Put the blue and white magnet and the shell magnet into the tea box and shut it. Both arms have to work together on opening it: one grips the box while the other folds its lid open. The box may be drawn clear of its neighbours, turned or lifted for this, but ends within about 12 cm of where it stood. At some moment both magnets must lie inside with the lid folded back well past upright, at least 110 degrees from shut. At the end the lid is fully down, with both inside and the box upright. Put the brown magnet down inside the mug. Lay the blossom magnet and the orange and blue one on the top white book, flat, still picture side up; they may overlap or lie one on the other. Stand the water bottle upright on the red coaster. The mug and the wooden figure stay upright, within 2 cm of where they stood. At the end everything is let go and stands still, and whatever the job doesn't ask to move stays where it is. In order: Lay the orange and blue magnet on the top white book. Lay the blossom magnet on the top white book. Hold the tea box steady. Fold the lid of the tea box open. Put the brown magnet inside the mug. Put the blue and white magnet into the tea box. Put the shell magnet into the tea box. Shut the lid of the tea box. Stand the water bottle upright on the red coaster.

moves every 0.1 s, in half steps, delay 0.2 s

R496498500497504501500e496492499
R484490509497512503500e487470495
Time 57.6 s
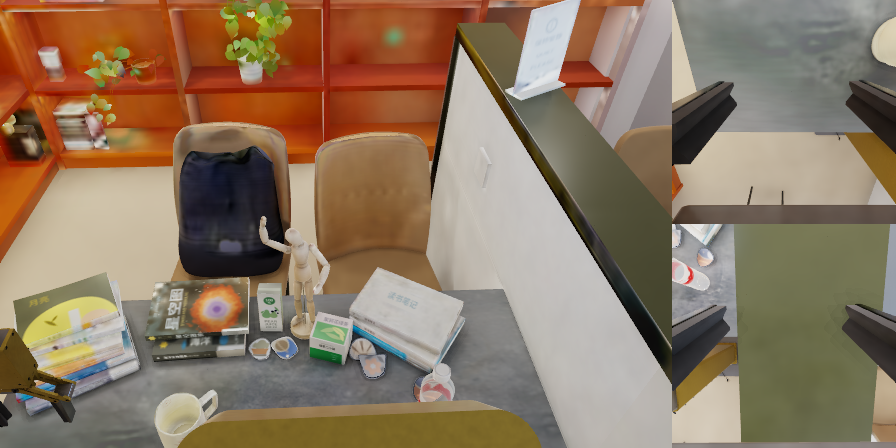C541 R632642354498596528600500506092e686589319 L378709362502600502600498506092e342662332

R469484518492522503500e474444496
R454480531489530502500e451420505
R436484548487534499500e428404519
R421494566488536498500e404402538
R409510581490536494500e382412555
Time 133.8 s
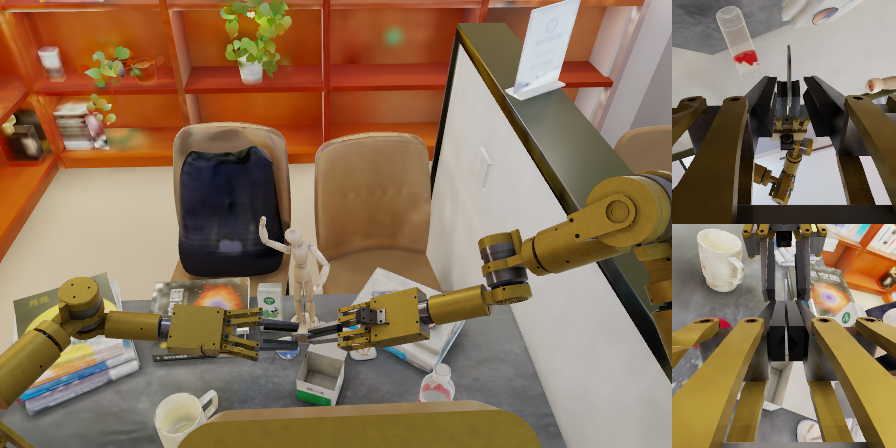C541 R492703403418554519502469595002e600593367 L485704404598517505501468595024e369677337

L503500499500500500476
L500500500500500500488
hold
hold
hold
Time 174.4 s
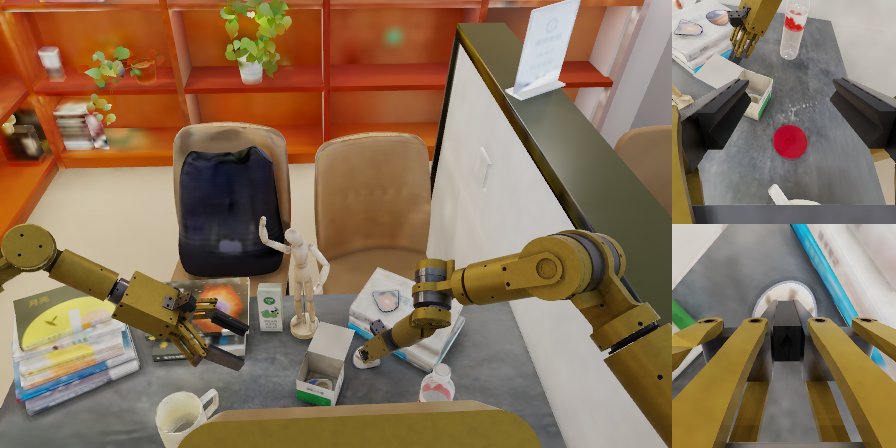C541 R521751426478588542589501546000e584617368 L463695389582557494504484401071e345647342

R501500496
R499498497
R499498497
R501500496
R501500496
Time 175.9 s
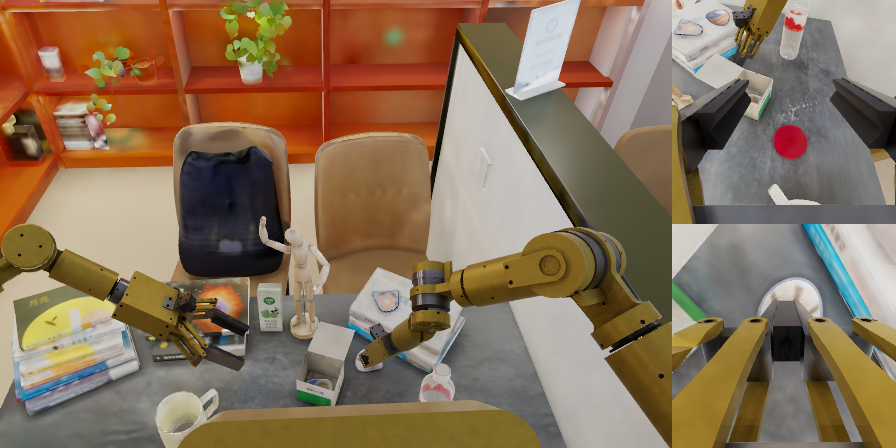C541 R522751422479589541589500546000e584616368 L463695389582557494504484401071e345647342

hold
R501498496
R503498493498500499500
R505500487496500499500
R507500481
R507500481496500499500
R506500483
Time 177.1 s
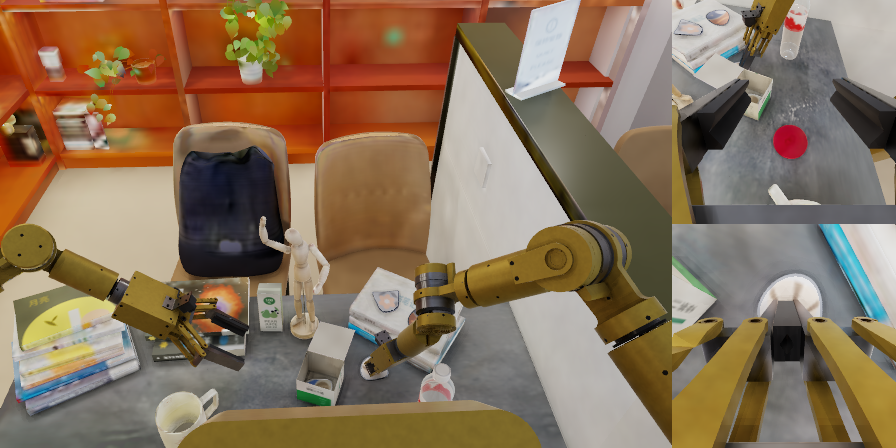C541 R525751416481591537589500546000e584613368 L463695389582557494504484401071e345647342

R501488498
R500480500
R499472502500500500540
R497470501500500500540
R499480502500500500540
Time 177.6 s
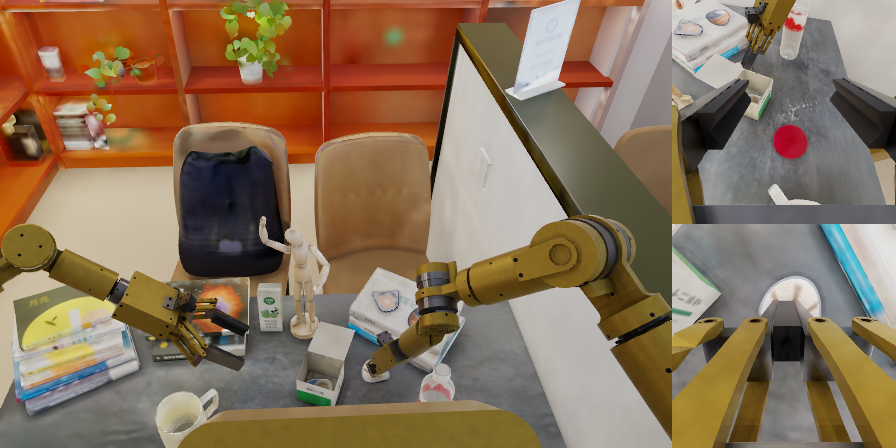C541 R525749415481591537589500546004e585610368 L463695389582557494504484401071e345647342

R499492502500500500540
R499498502500502500532
R500498500500500500519
R500500500500500500506
hold
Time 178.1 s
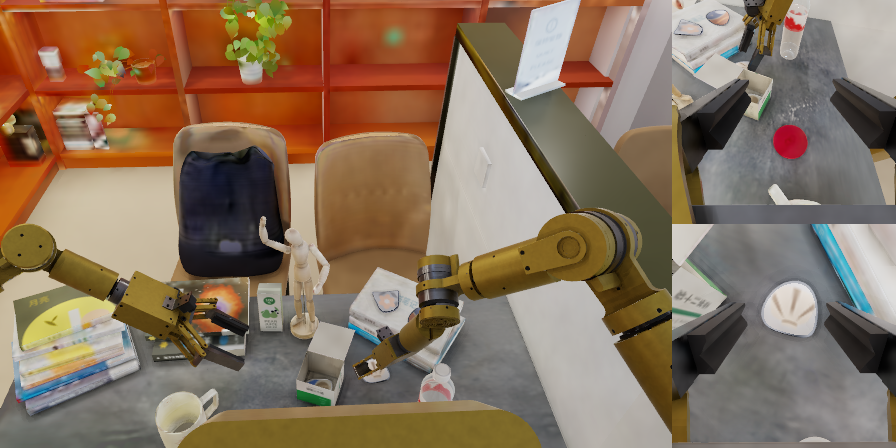C541 R525746415481591537589500546072e585608367 L463695389582557494504484401071e345647342

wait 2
R499510504
R499518508502502501500
R502522507
R500520504502502501500
R500518506
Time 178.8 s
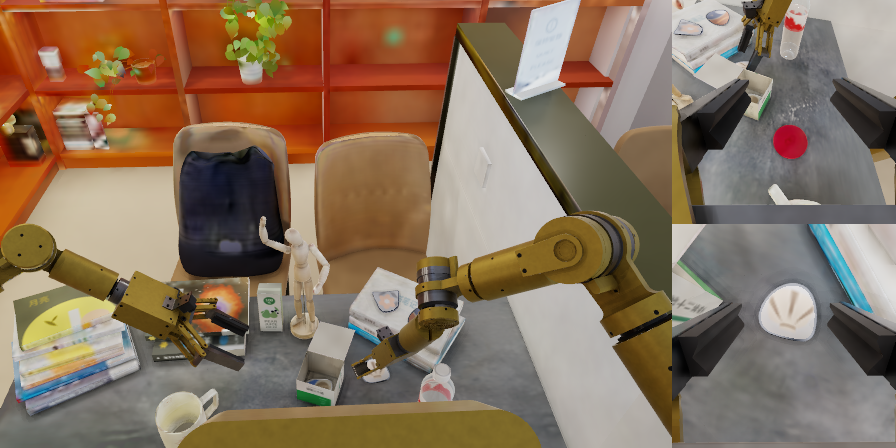C541 R525748416481591538590500544073e585609368 L463695389582557494504484401071e345647342

R500518504501502498500
R500516504
R499512502502502501500
R502512501
R501512498e507514505
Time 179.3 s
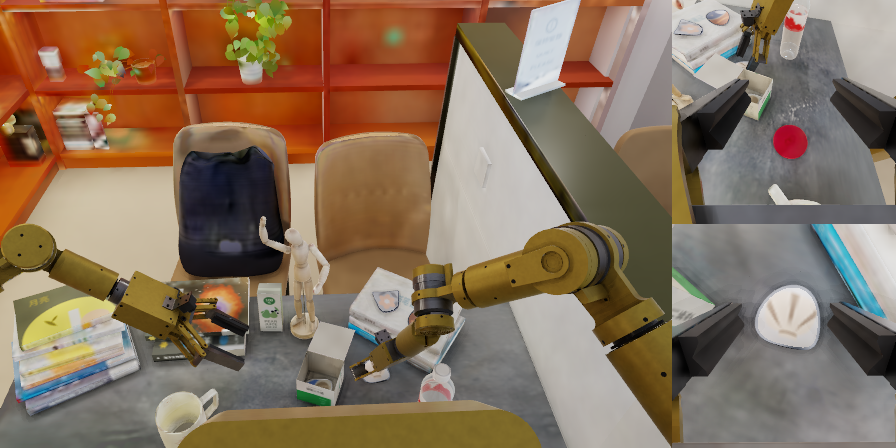C541 R525752418482590540591500541073e583613367 L463695389582557494504484401071e345647342

R501510498e510514506
R499508497
R500508500
R500506500500500500490
R500504500500500500490
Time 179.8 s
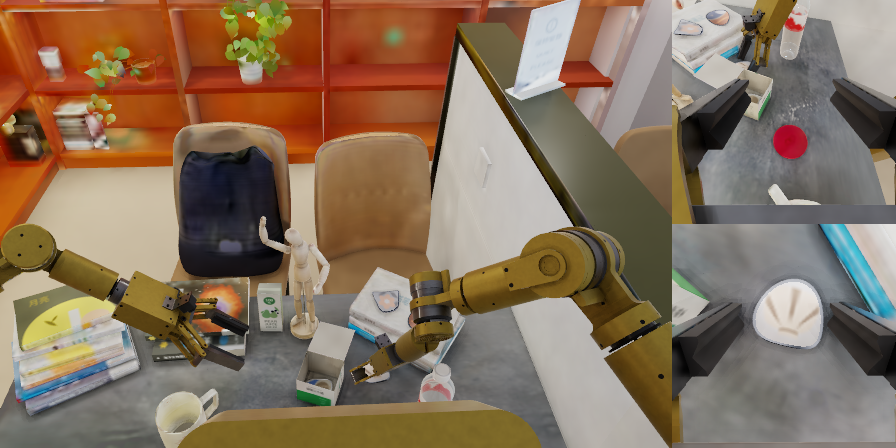C541 R525754417482590540591500543073e583615368 L463695389582557494504484401071e345647342

R500500500500500500492
R500500500
R503498499
hold
hold
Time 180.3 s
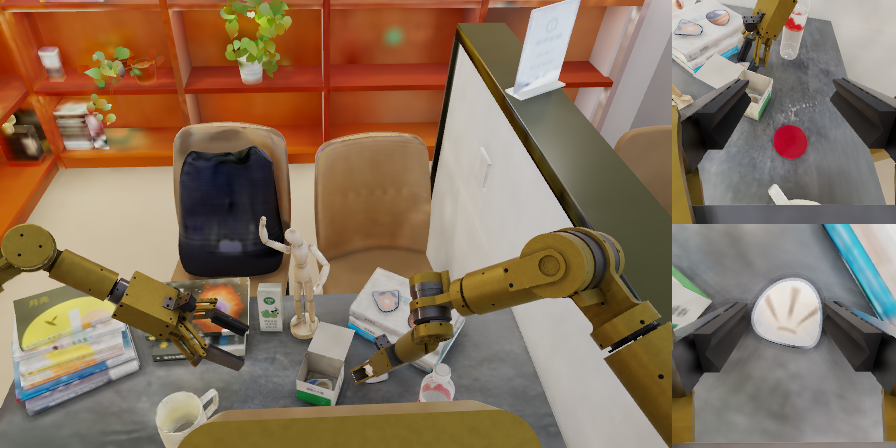C541 R524754417481590540590500543065e583616368 L463695389582557494504484401071e345647342

R500500500500500500488
R500500500500500500488
R502500501500500500490
R502500501500500500491
R502500501500500500491
R500488500
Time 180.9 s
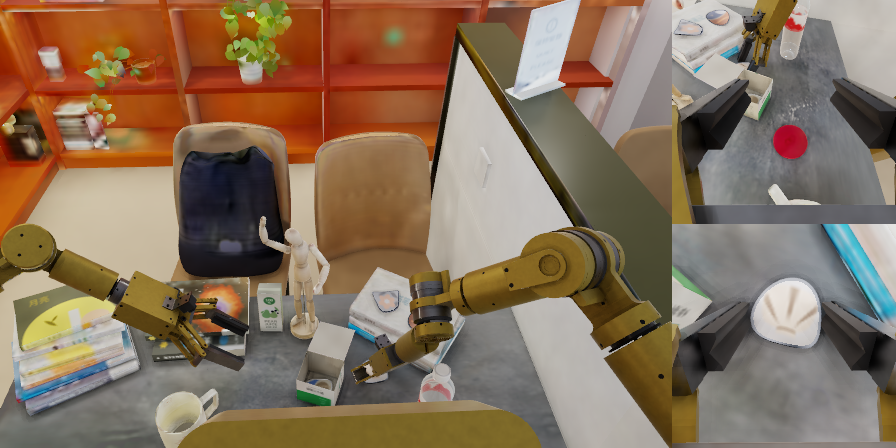C541 R524754417481590540590500543062e583615368 L463695389582557494504484401071e345647342

R500476500
R499476502
R499486502
R500496500
hold
hold
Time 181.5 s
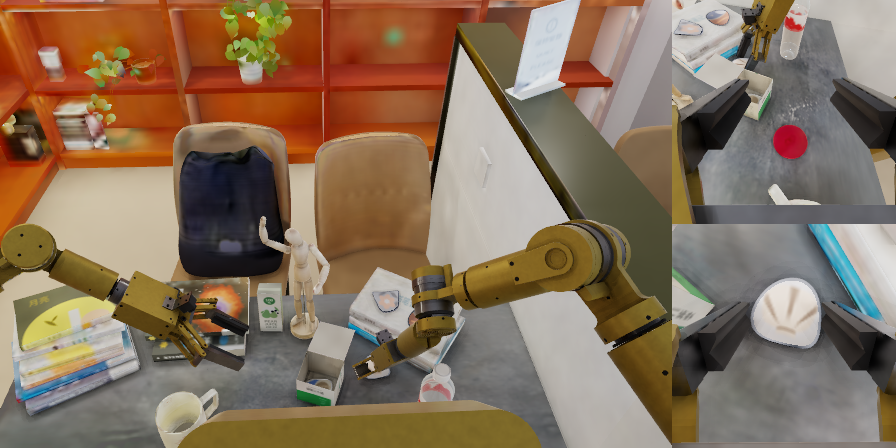C541 R525751417482590540590500543062e584612368 L463695389582557494504484401071e345647342

hold
R495488496500496500490e508492501
R484456487500484500490e522468504
R466414476501468503490e538436502
R455376466507458505490e553412497
R451350455510452506490e564402490
R446342445514446508490e567402483
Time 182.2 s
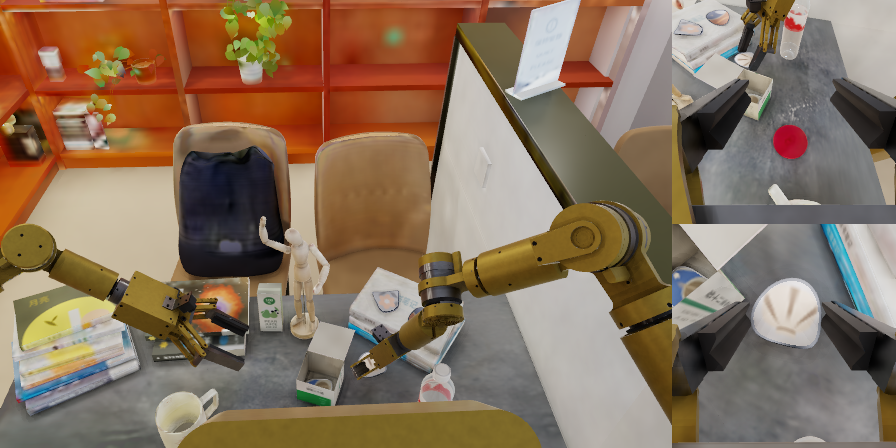C541 R520739412475590536581499558062e589604368 L463695389582557494504484401071e345647342

R455352444517450506490e562412477
R467380451517460506490e552432477
R480424469511476504490e534458485
R495468490504492501490e514484492
R498492499
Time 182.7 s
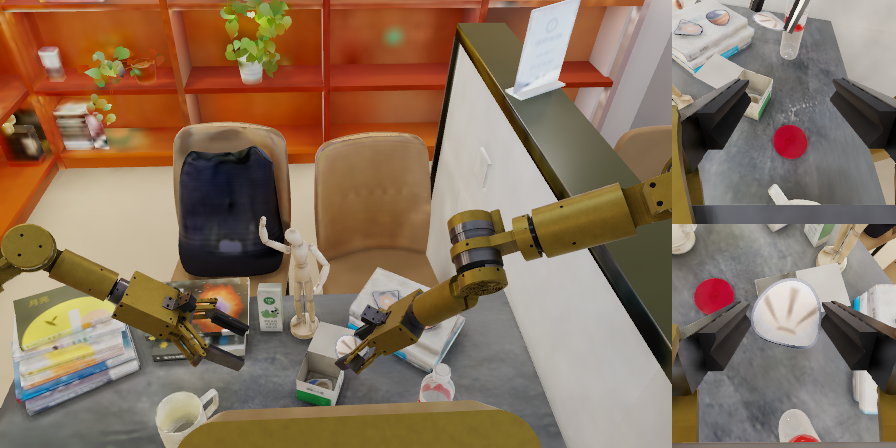C541 R509705397456584532549493587062e603583364 L463695389582557494504484401071e345647342

hold
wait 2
L511500498493496497500e506506502
L545500496469486486500e522526504
L579502494440474472500e543554506
L601506498417466464500e558576501
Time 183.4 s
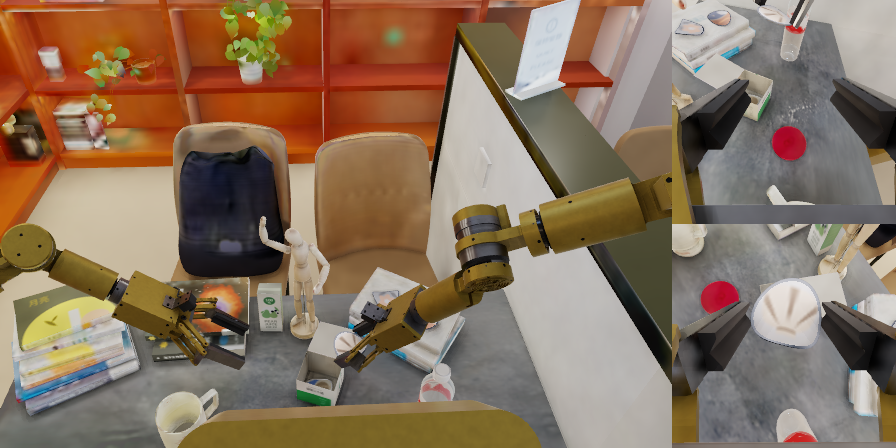C541 R509703397455583532547492588062e605581363 L465694390583555494507478403071e346649342

L607514507404460459500e568588492
L597528516397460460500e568592479
L574544520402464464500e567586472
L553546518423472472500e552570471
L531536510453484484500e532544478
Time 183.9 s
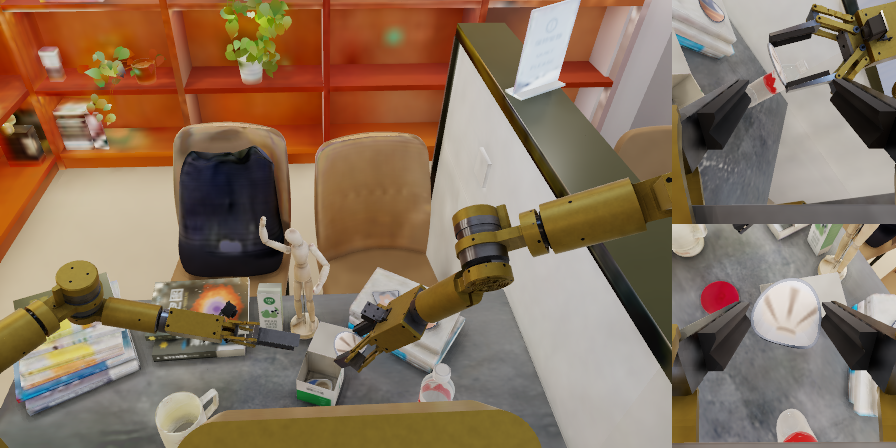C541 R509703397455583532547492588062e605581363 L489696394599517497514411457071e360667341

L513516501481494495500e513518490
L503504497
hold
hold
hold
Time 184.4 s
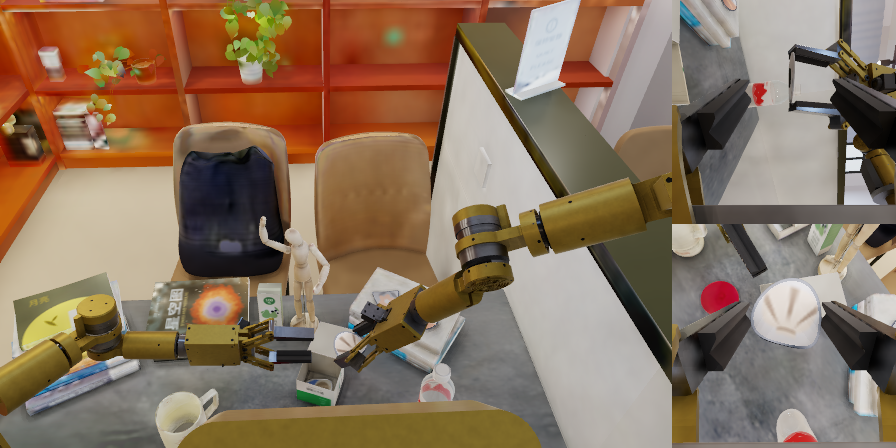C541 R509703397455583532547492588062e605581363 L494701396600507505507401487071e367676337

L513500499500500500460
L525502497500500500460
L528502494501500498471
L528502494501500498491
L527502497500500500496
L524500499
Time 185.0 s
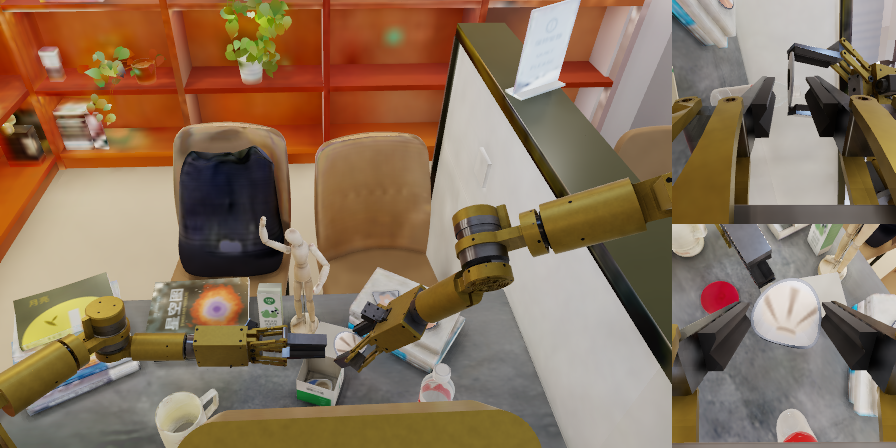C541 R509703397455583532547492588062e605581363 L499701396600506505507401487028e369676337

L522500500
L522500500
L520500499
L509500499500500500475
L503500499500500500475
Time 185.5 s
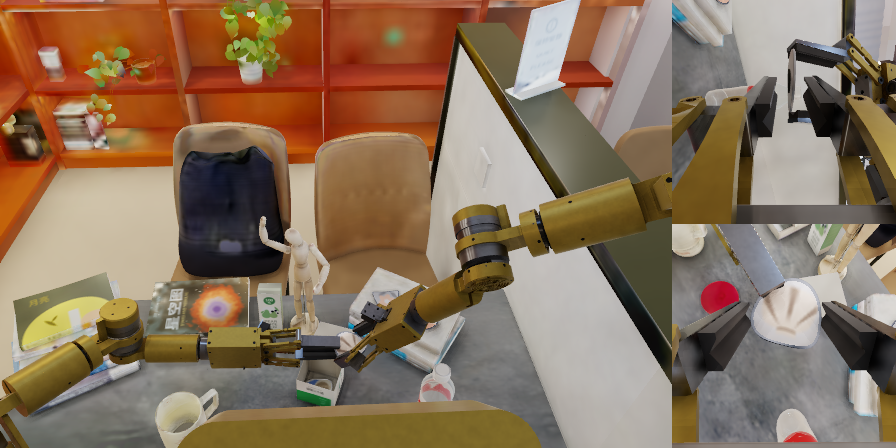C541 R509703397455583532547492588062e605581363 L504702396600506505507401487024e373677338

L500500500500500500488
hold
hold
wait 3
R500500500500500500514
R500500500500500500510
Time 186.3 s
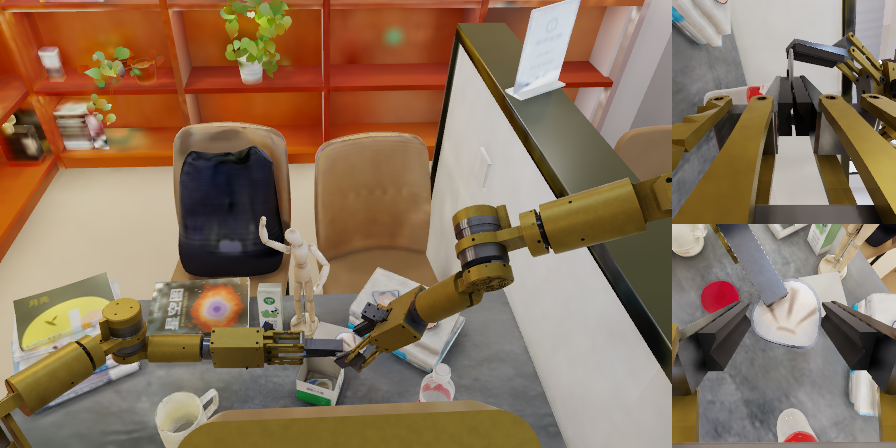C541 R509703397455583531547492588062e605581363 L505702396600506505507401486002e374677338

R500500500500500500507
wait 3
R500498500 L494500500
R503496499 L489500500
R503496499 L487500501
R501496498 L487500499
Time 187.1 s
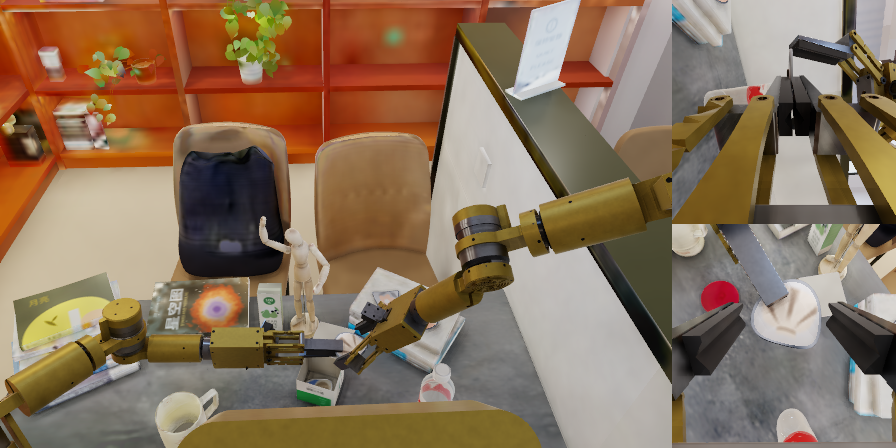C541 R509703397455583531547492588071e605581363 L505702396600506505507401487001e374677338

R501496498 L487500499
L489500500
R502498501 L491500501
R502498501 L492500499
R500496500 L492500499
